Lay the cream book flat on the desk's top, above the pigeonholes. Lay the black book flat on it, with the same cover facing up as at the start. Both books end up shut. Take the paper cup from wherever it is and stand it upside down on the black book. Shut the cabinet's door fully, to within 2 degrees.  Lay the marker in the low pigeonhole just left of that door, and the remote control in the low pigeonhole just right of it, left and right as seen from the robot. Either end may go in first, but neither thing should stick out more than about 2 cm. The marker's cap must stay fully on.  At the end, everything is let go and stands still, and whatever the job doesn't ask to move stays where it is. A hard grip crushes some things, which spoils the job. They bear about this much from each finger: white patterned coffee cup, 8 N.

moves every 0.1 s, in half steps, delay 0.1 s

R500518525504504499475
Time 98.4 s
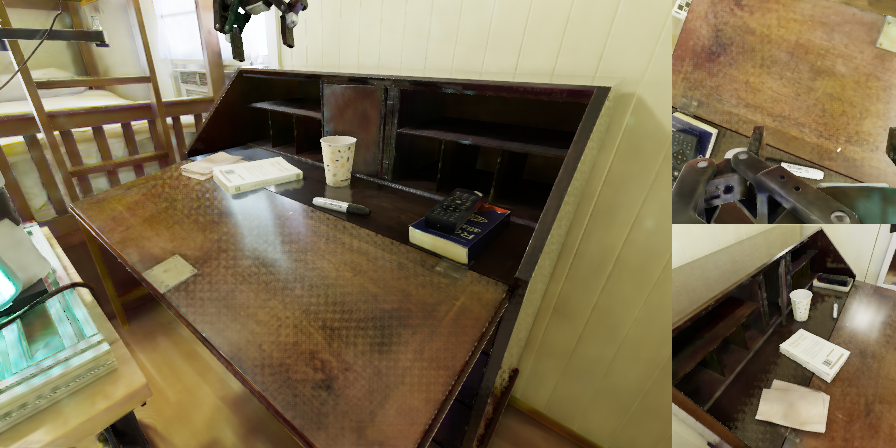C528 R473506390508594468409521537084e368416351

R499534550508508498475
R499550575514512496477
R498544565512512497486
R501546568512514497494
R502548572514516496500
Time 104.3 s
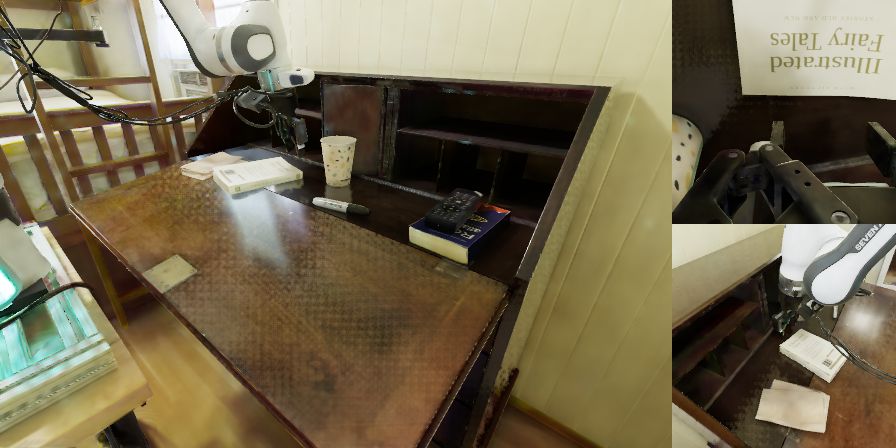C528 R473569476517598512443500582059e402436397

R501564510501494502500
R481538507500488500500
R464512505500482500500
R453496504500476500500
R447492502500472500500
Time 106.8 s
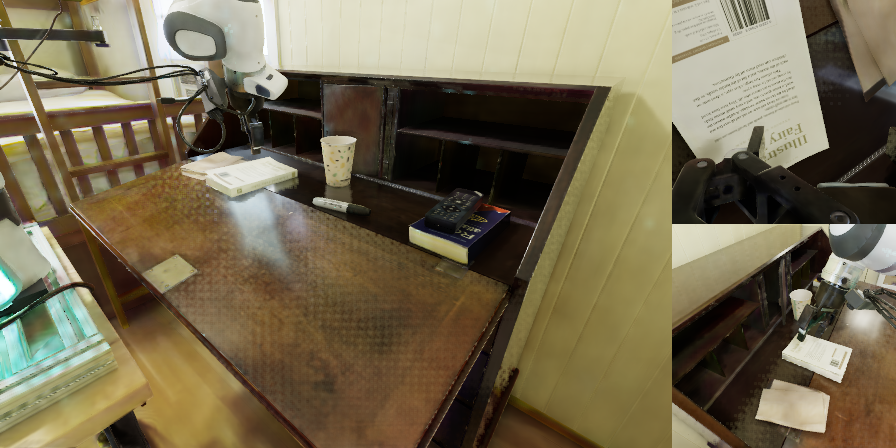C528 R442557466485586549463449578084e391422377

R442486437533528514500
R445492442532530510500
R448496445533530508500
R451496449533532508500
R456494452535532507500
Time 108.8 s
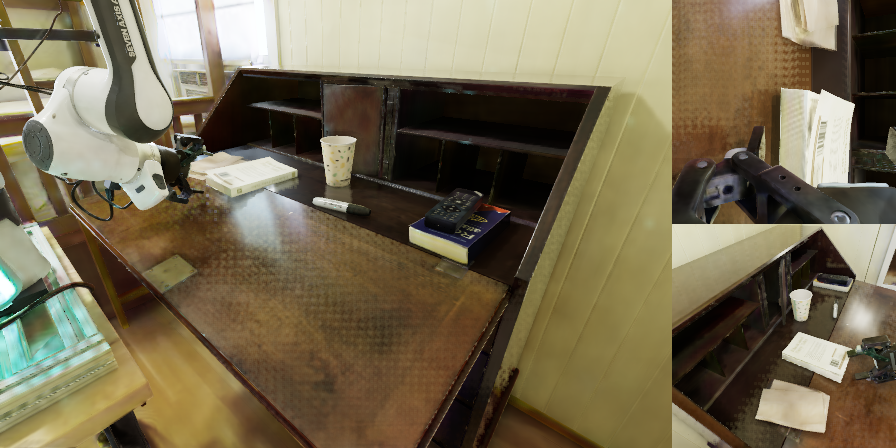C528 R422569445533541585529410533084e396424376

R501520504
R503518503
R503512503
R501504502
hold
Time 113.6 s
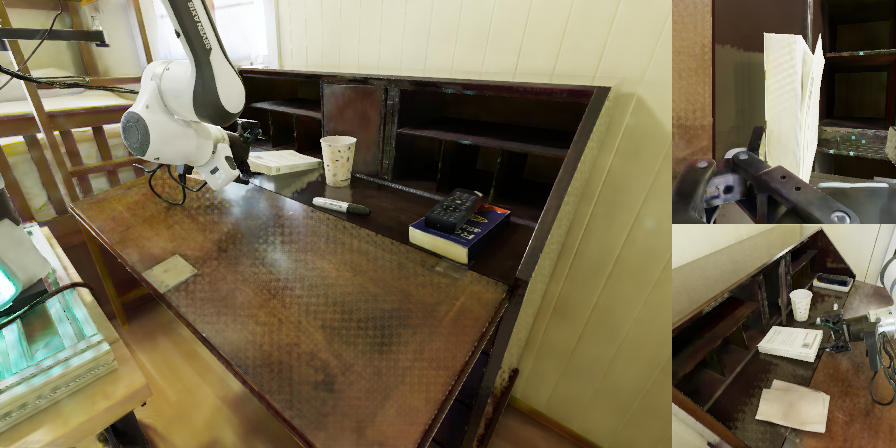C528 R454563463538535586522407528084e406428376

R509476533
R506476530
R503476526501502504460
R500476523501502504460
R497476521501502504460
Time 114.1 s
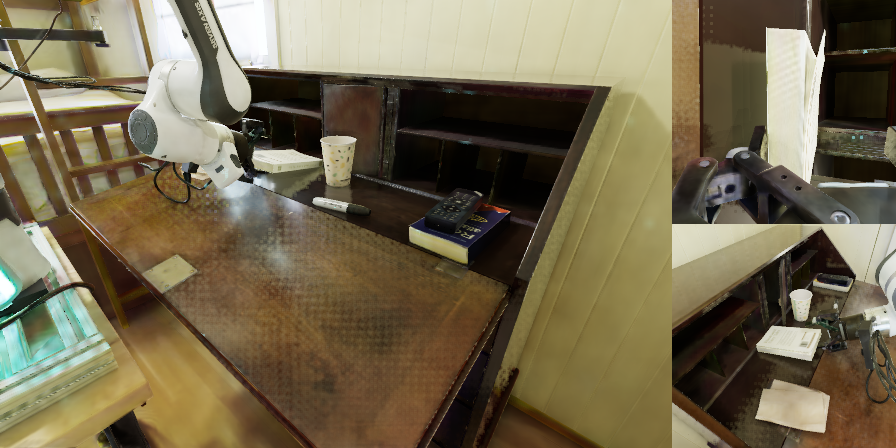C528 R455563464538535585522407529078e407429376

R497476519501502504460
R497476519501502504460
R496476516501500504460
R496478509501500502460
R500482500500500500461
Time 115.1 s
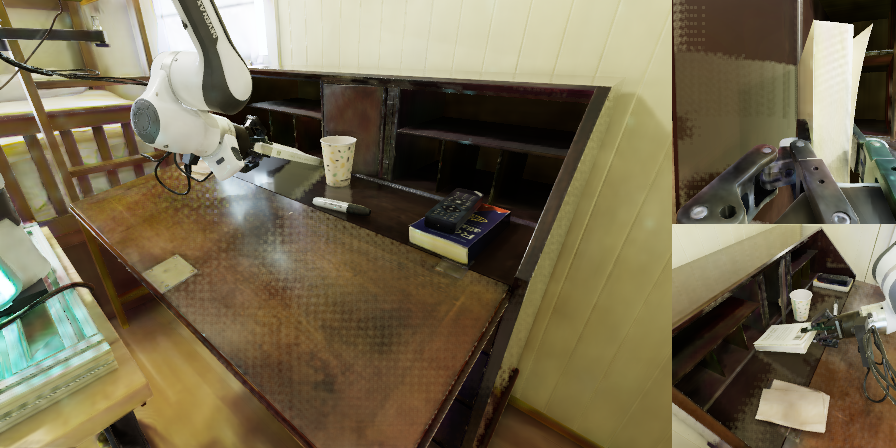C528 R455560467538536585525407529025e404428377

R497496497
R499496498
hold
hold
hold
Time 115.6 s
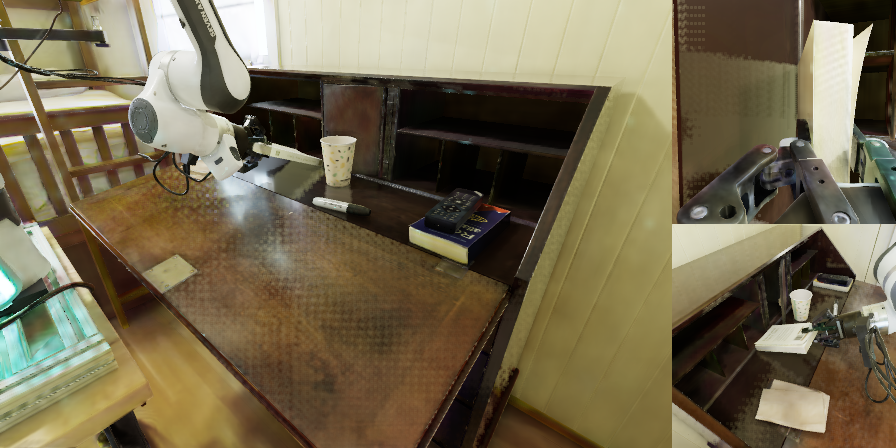C528 R455560467538536585524407529025e404427376

hold
hold
hold
hold
hold
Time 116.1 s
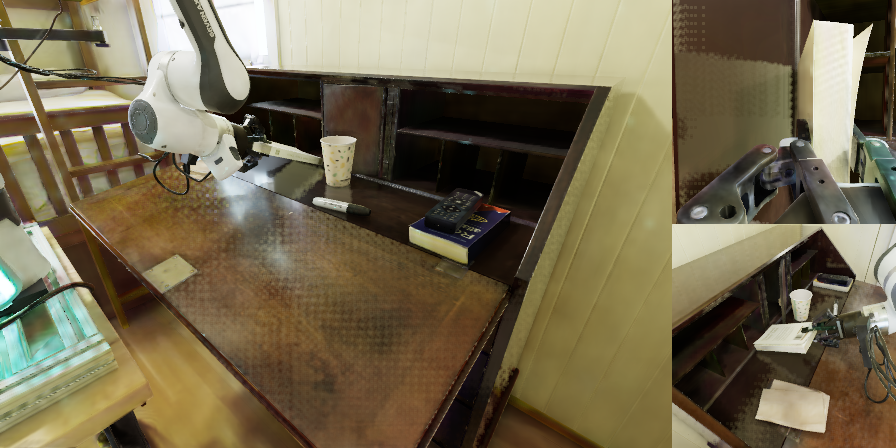C528 R454559467538535585524407528025e403427376

R490472486505500495490
R478442473512500489490
R472408464515500486490
R470382458516500483490
R476358463518500483490
R478340473521500484490
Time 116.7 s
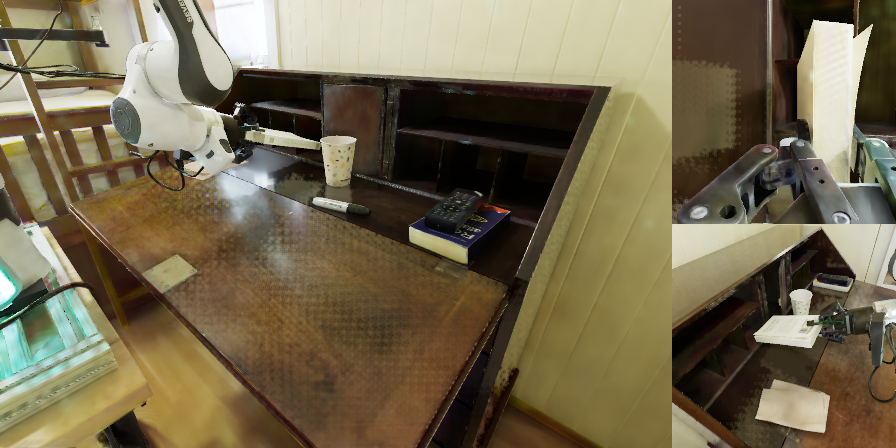C528 R452549464540526588516404521025e394423373

R480330478521500484490
R481328482521500486490
R489328482521500486490
R493330483521500486490
R531356477518500489490
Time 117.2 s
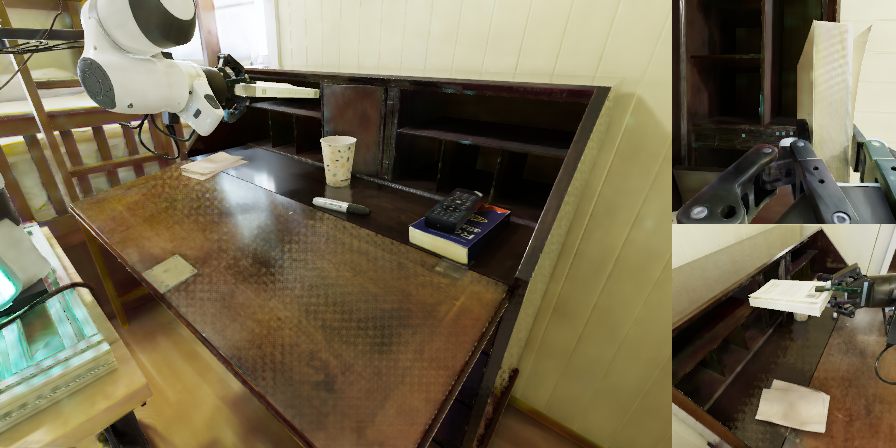C528 R451520461543510590504400509025e367417365

R567382470516498492490e460500467
R591428468510498497490e521496486
R604468471
R606494480502496506490
R585508494500496506490
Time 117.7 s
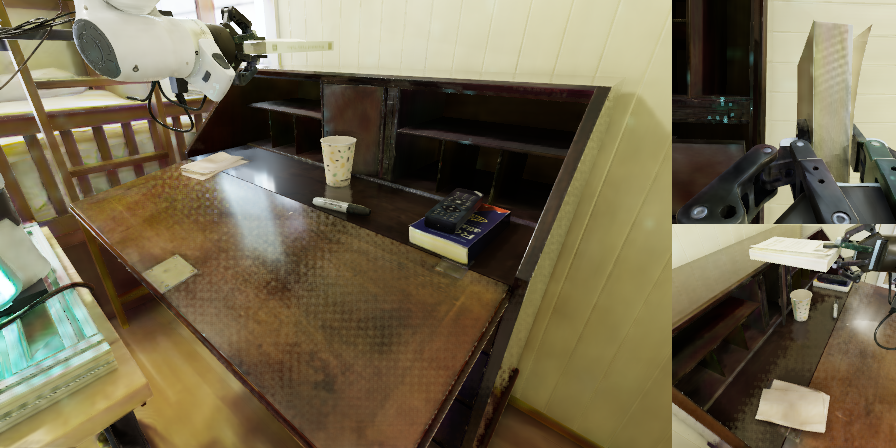C528 R463500454544499590496400500025e358417360

R590514497500496506490
R597516497500496506490
R610514492500496506490
R594514494502496508490
R597514491502496508490
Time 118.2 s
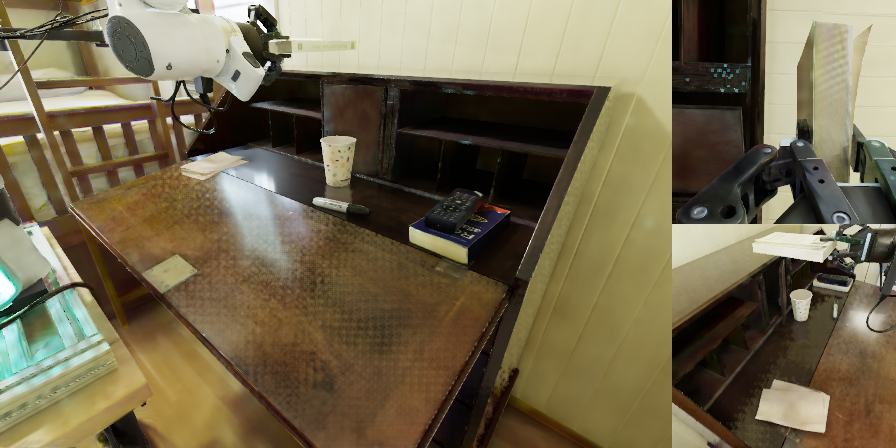C528 R477501450545499589496400501025e369416362

R601516490502494508490
R610514487500494506490
R593514492500496506490
R596516489500496506490
R600518488500496506490
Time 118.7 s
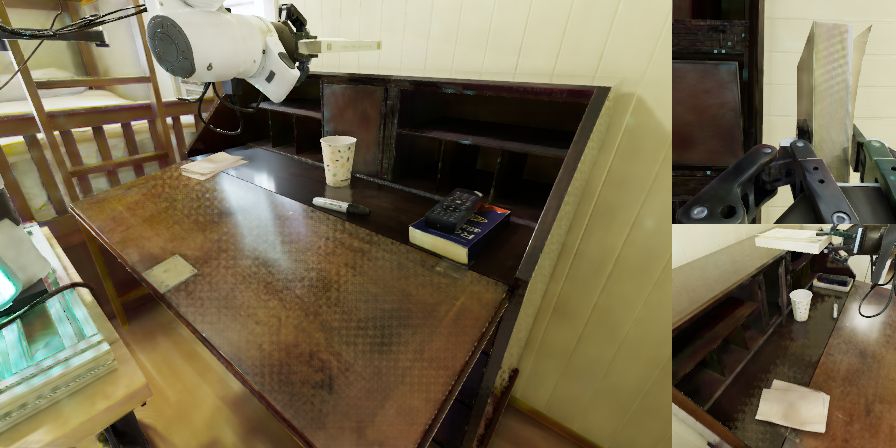C528 R489501448545499589497400501025e380417363

R610516486502496506490
R594516488502496506490
R598518487502496506490
R600520486500494506490
R609520484500494506490
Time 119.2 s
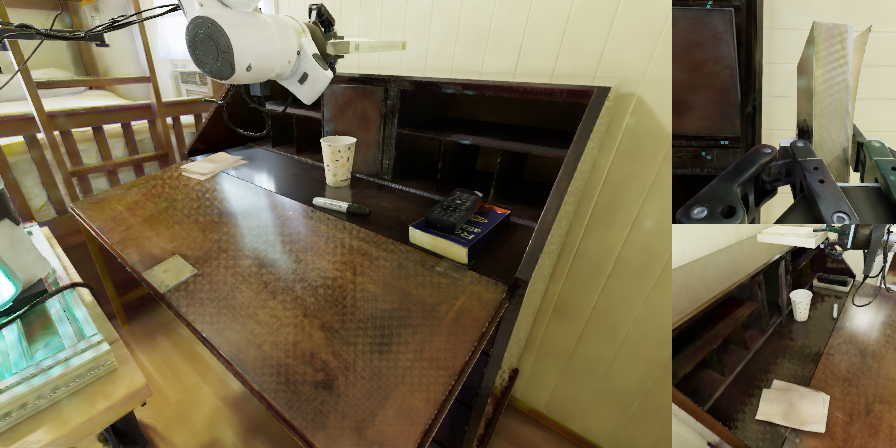C528 R504501444545499589497400501025e391420363

R593518486500494506490
R597520485500496506490
R601522484500496506490
R610522479500496506490
R593522484500496506490
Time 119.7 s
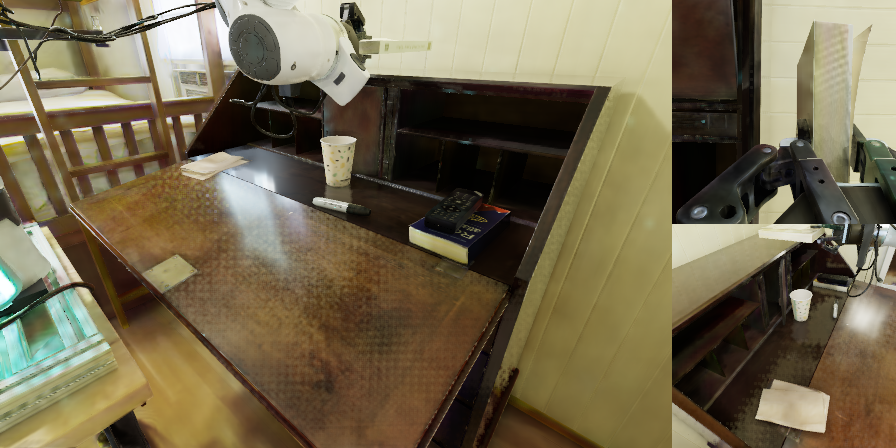C528 R518501441544499590497400500025e401423363

R599526482500496506490
R599528482500496506490
R601526484500496506490
R591526484500496506490
R578536492500496506490
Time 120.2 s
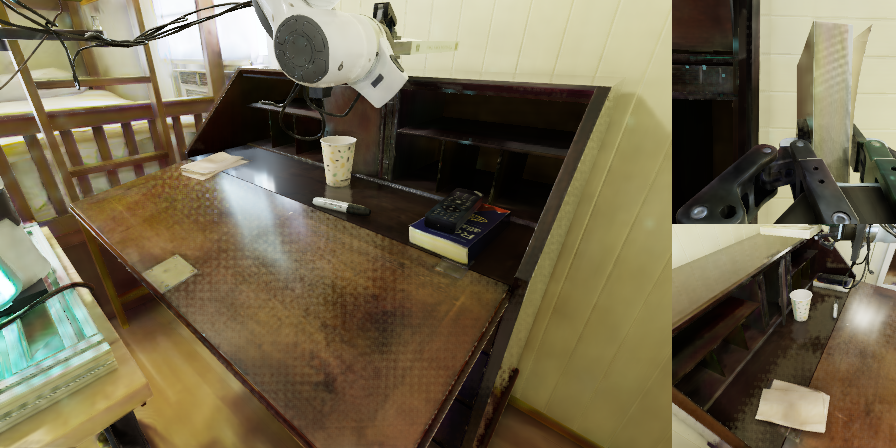C528 R532501438544499590497400500025e410428363

R564544500500496506490
R555548506500496506490
R549546506500496506490
R543542507500496506490
R535534505499496504490
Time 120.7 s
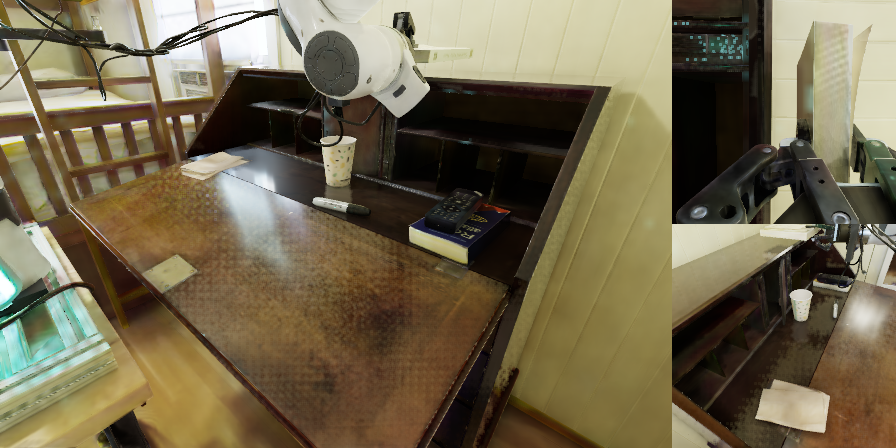C528 R538505438544498590497400500025e416432363

R528532505497496505490
R522534507497496505490
R520536507497496505490
R520540507497496505490
R520538505497496505490
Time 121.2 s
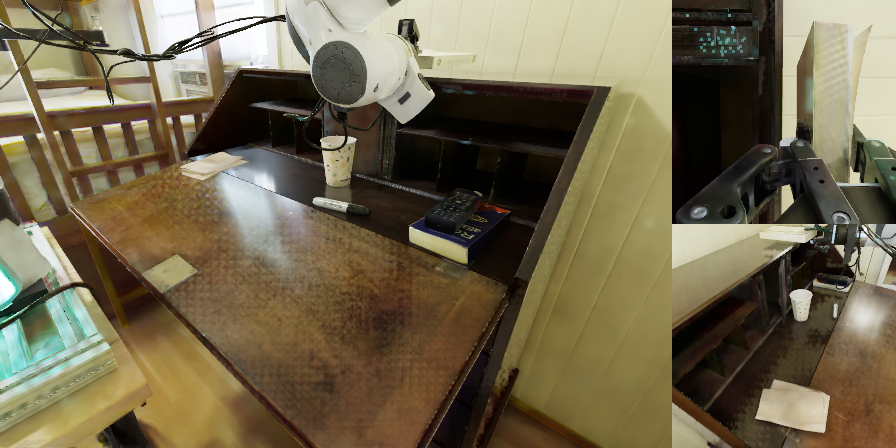C528 R540507438544499590498400499025e418434363

R520532505
R519528503
R518524504
R518522504
R516524504
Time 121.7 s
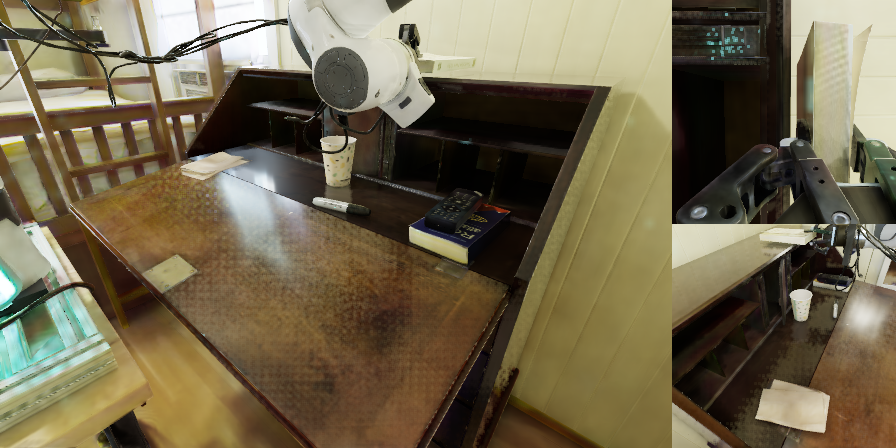C528 R540509438544499590498400500025e420435363

R515522502
R513516501
R510510499
R505502497
R501502496
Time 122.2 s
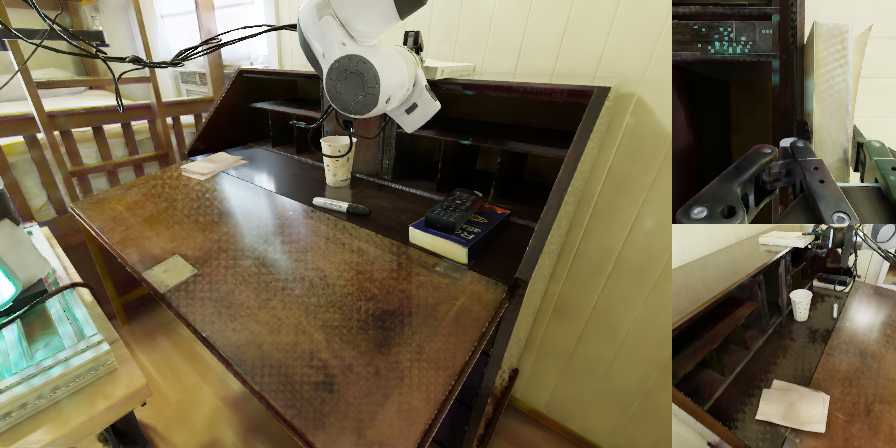C528 R543512439542500591499400500025e422437363

R499502496
R499502496
R499502496
R499502496
R499502496
R499502496
R499502496
R499502496
R497502497
R497502497
R497502497
R498502499
R496502499
R496502499
R496502499
R496502499500500500514
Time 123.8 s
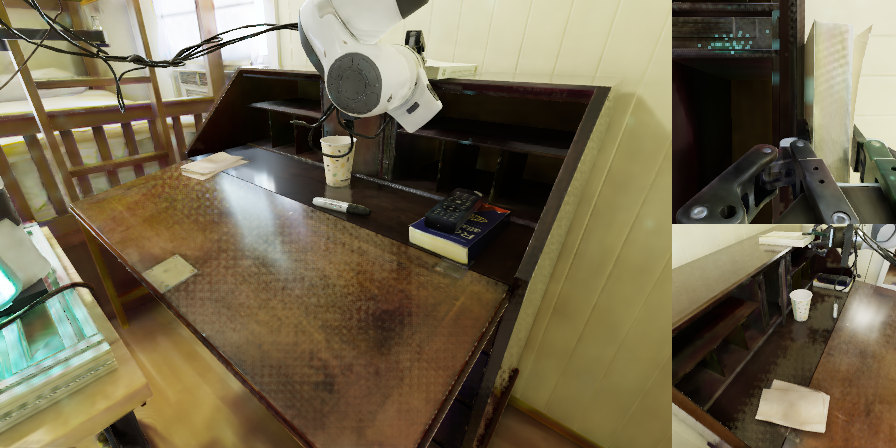C528 R543511439543500590500400500025e422437363

R496502499500500500514
R496502499500500500514
R496500501500500500508
R495498505
R496496507
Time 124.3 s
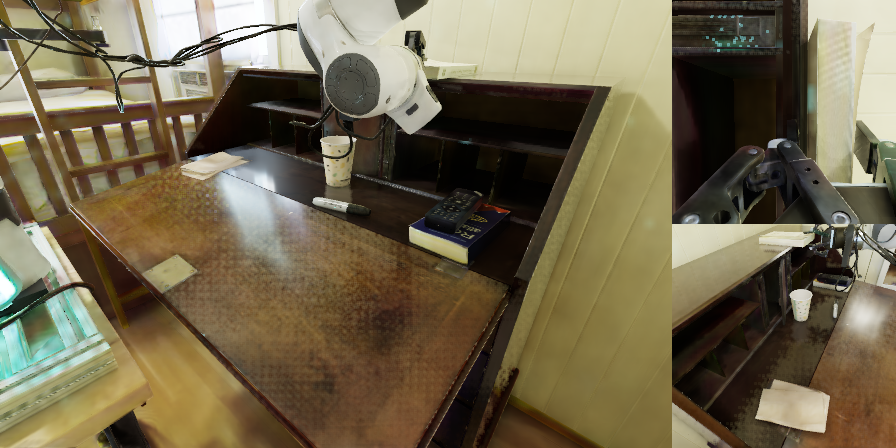C528 R543512438543501590500400501039e422437363

R497496505
R499498504
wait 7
R490500476
R478500448
R466500424
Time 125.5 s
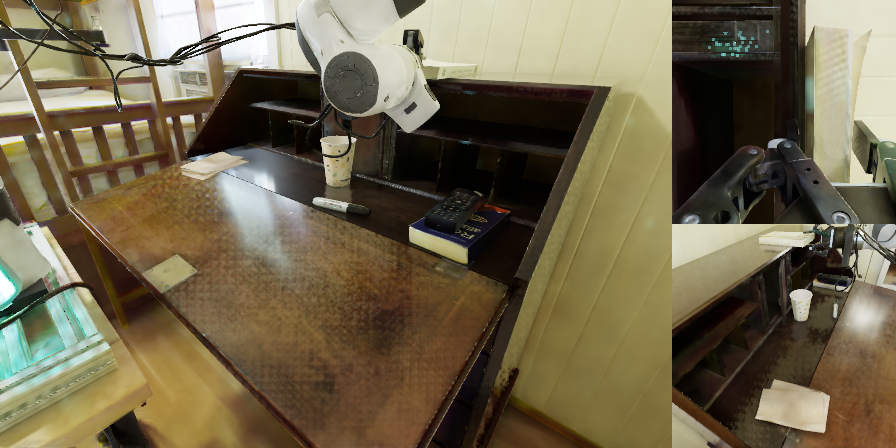C528 R542512437543501590501400501039e421436362

R456494410
R457500408493494489540
R460510411485490481540
R472522425476486473540
R483532436469484469535
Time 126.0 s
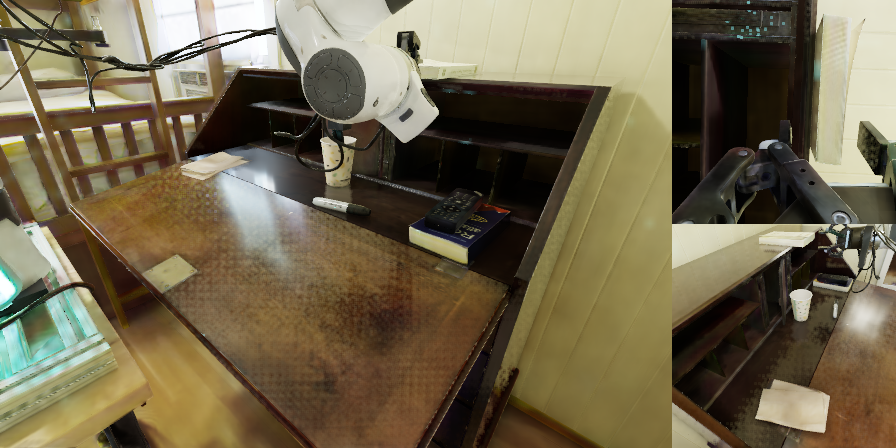C528 R537515421543506590495401509057e418433359

R492538444467484467527
R499540449464484466519
R505542449464484464511
R513544447462484465500
R517550448460484465500
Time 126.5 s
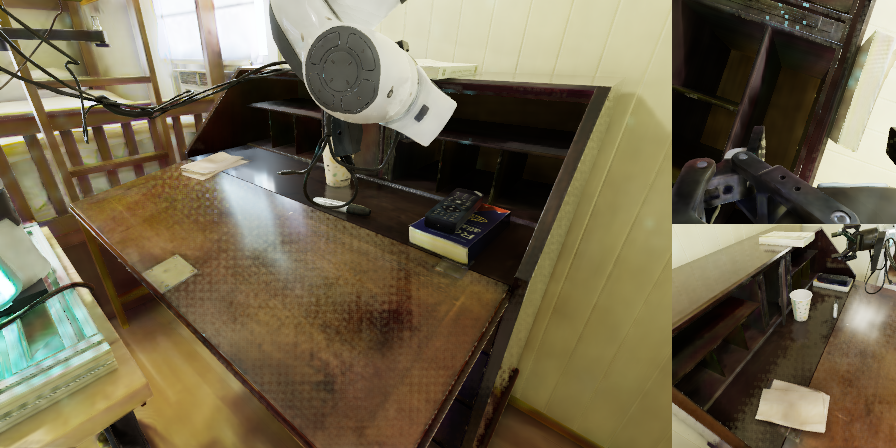C528 R535522411537519591474408530084e418433357

R521554447460484465500
R523558446458484466500
R523562446458484466500
R524564448458484466500
R524564448458484466500
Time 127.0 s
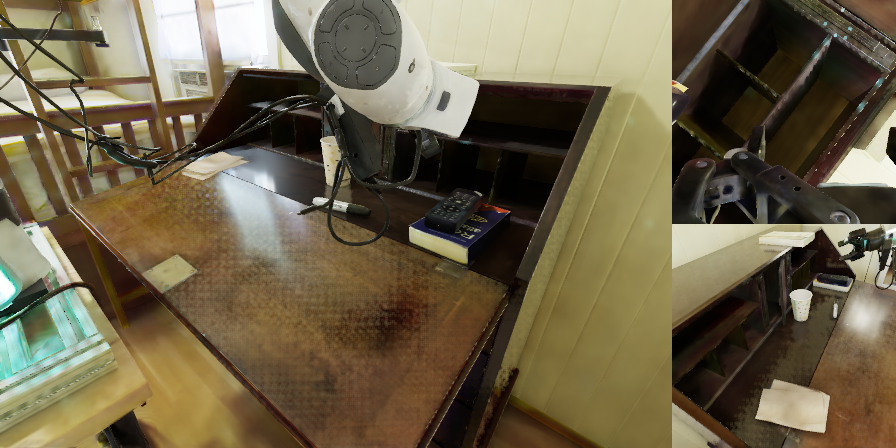C528 R536529401536533587456424547084e419434356

R524564450458484466500
R524564450458484466500
R522564449458482466500
R522562449456482466500
R523562446456482466500
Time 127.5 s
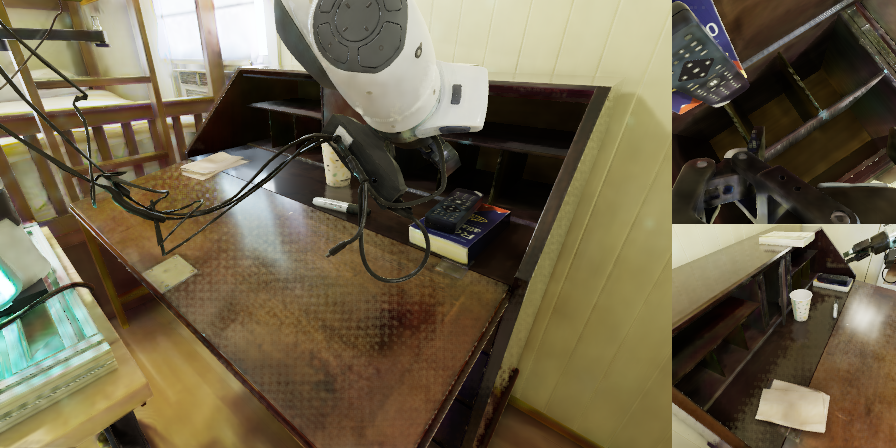C528 R538540390538548579437452561084e420435356

R523562446456484466500
R522560451458484468500
R519556456463484470500
R517550462469486475500
R514538474477490483500
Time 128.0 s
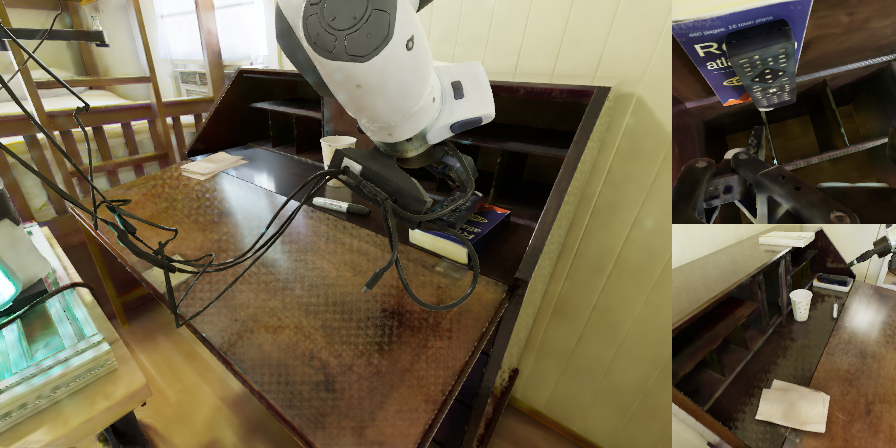C528 R540548381543558569425480564084e421436357

R513532478482492486500
R512530482482492488500
R512528482484492488500
R512530482484494488500
R511530480484494488500
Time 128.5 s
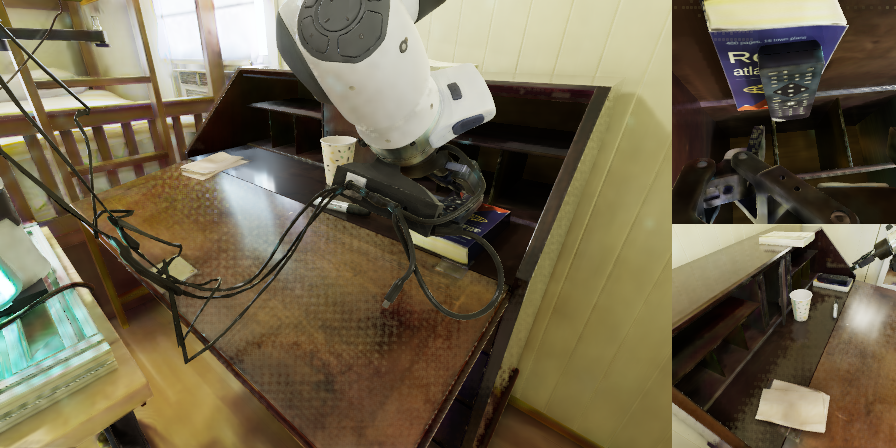C528 R541551378545562565422491562084e422437357

R511528480487494489500
R510526485489496490500
R512522489492498492500
R511518493494498493500
R510516497497498495500
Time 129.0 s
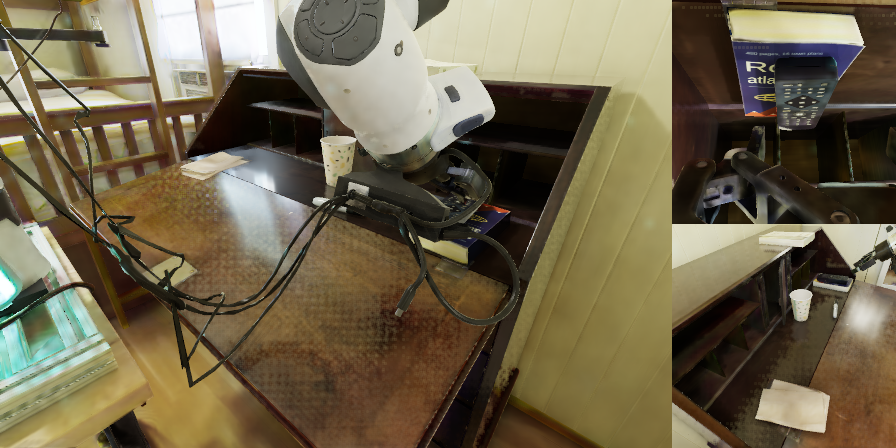C528 R541553376546563562421498561084e423437357

R510514497
R510514497
R510514497
R510512497
R510508497
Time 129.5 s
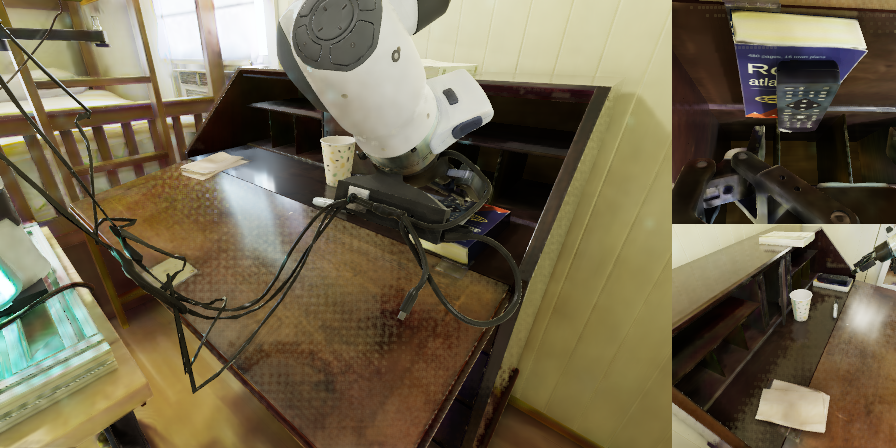C528 R541554376546563562420500560084e423437358

R510504499
R510500499
R506498500
R504498499
hold
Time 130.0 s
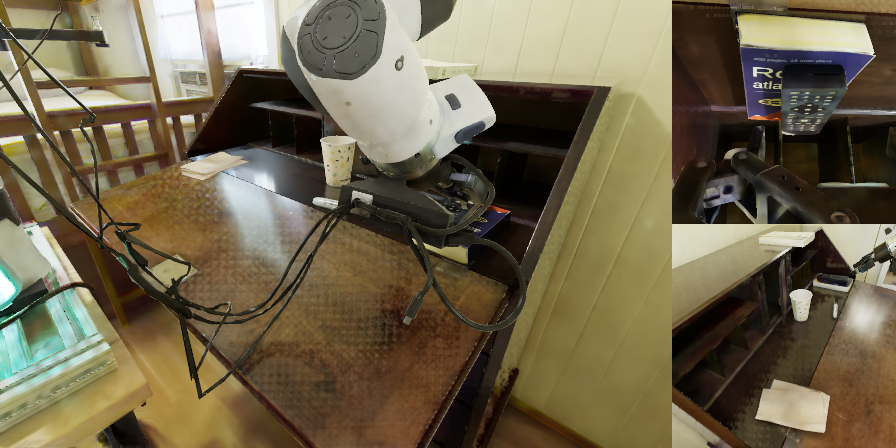C528 R542555376547563562420501560084e424439358

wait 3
R506520509
R514538515
R517546516
R519550516
R518544514498498501500
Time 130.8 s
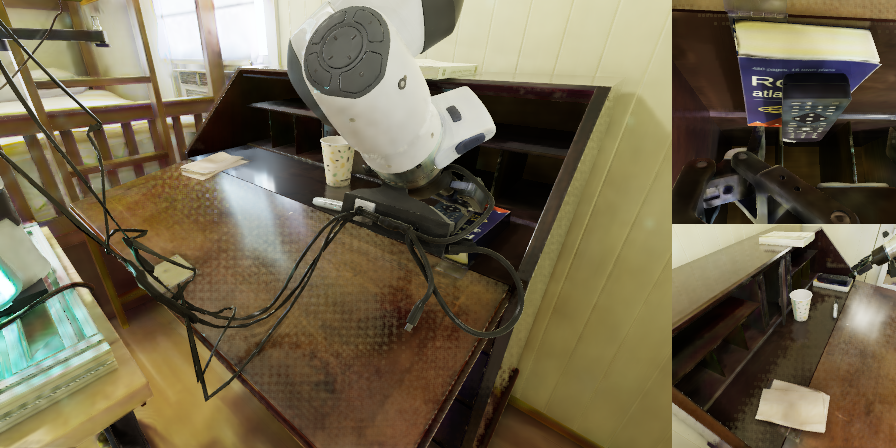C528 R544560377547563562420500560084e427441359

R518534512
R517526510
R515516509
R512514505
R510516506
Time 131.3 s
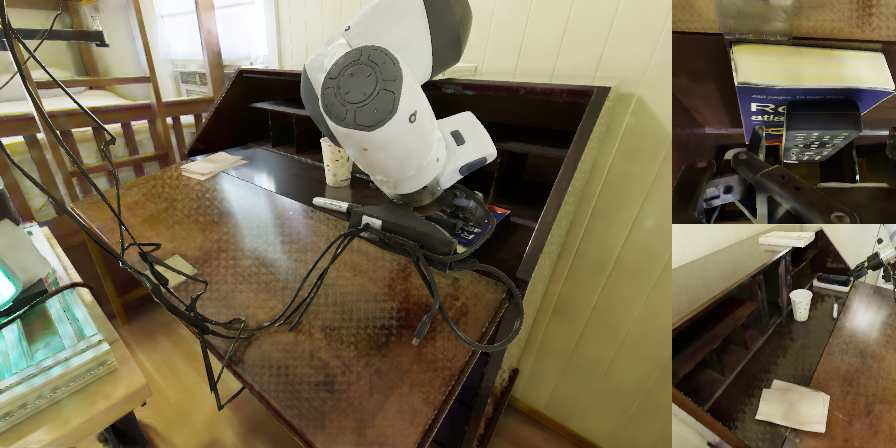C528 R546565379546564562420500560084e431446360

R507516504
R506518507
R505514505
R505508505
R505502503
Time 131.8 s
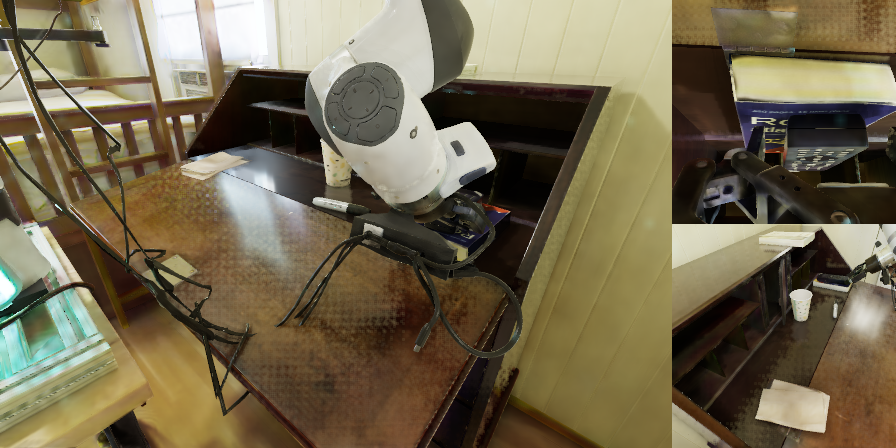C528 R546568379546564562420500560084e432447360

R505500503501500498460
R503498503501500498460
R502498501499500498460
R500500500500500500460
R499498498500500500460
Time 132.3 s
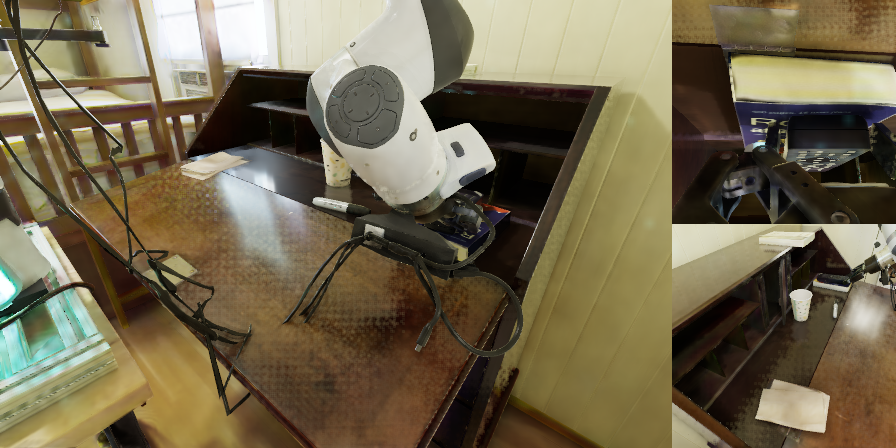C528 R547568380546564562420500560061e432448360

R499498496502500499460
R499498496502500499460
R499498496500498500460
hold
hold
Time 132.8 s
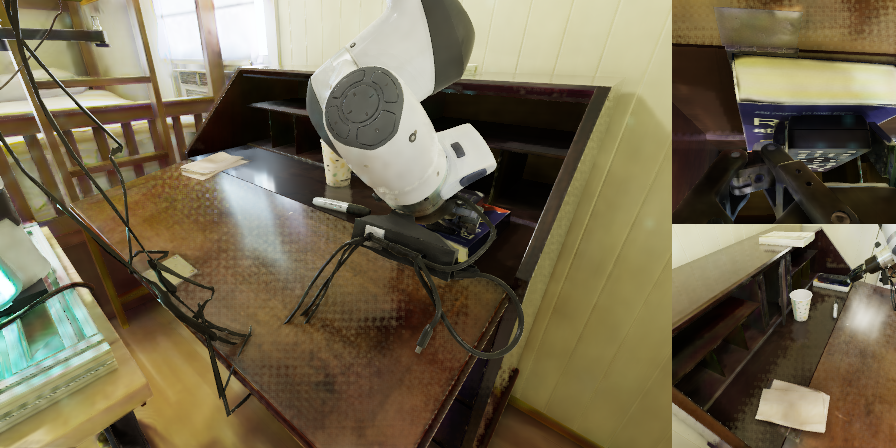C528 R547568379547564562420501560056e432448359

R499500504
R499500504
R499500504
R499500502
hold
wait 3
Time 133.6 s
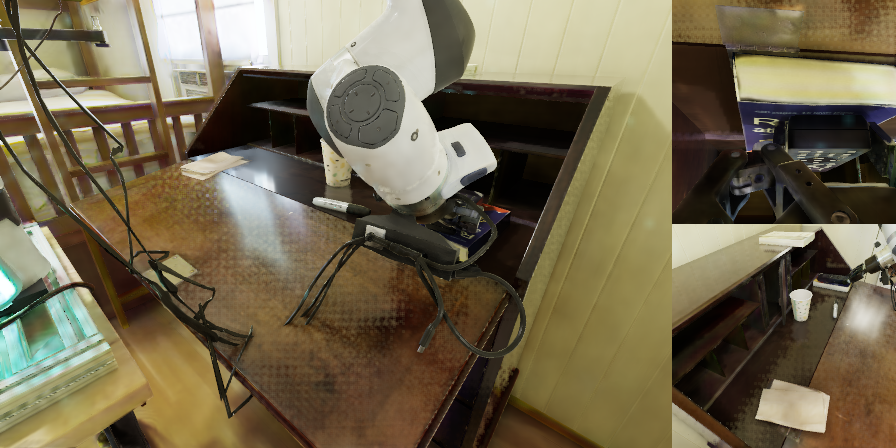C528 R547568379546564562419501559056e432448359

R483480521502502501490
R465460540
R447460559502506501490
R430462572501508502490
R418470575500512500490
R429478552498510501490
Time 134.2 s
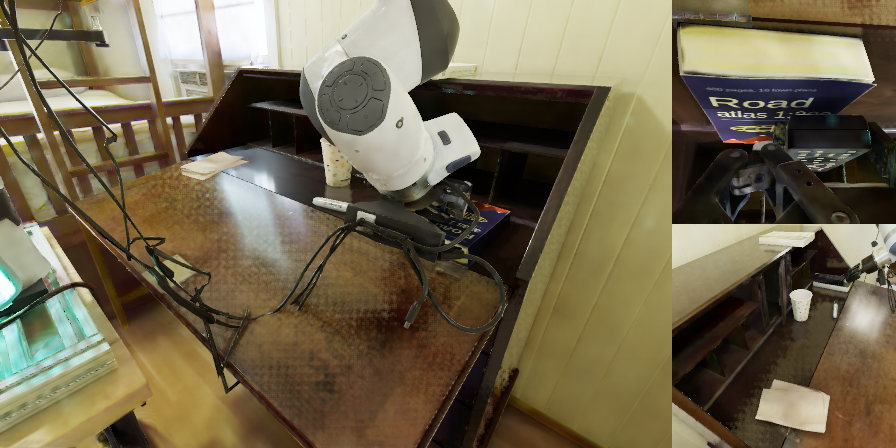C528 R542565390546563563419499559056e429444362

R425484547496510499490
R427484544496510499490
R421484552496512499490
R432484541496510499490
R434486546496508499490
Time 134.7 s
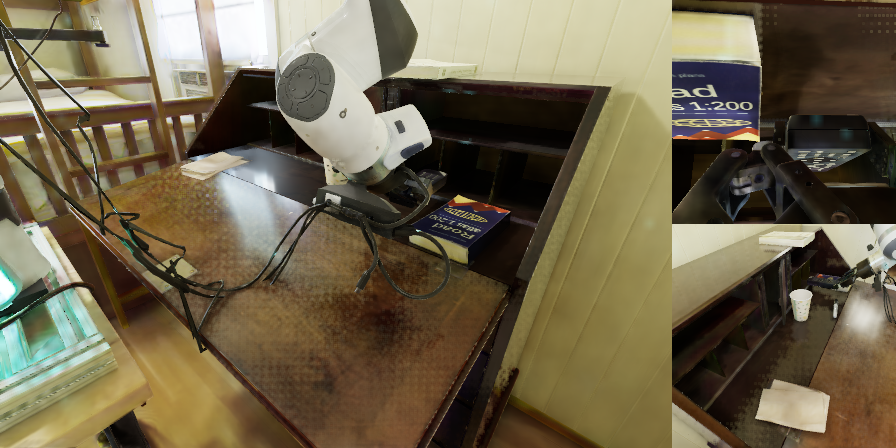C528 R532565402547563562421499561056e424439366

R437486552496510499490
R437488560496510499490
R460494568496510499490
R484498572494508500490
R502502562494506500490
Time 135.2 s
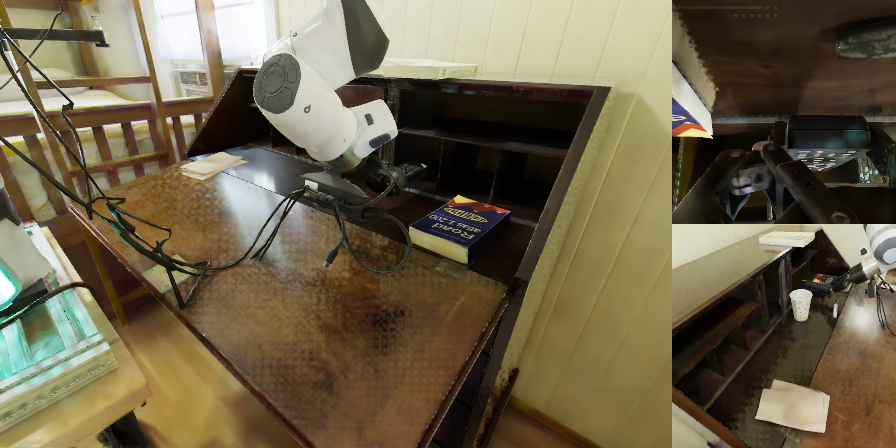C528 R525565416549562561423499563056e421438371

R529506556494506500490
R550516555496508499490
R554522548496510501490
R559528553497510503490
R563530558497510505490
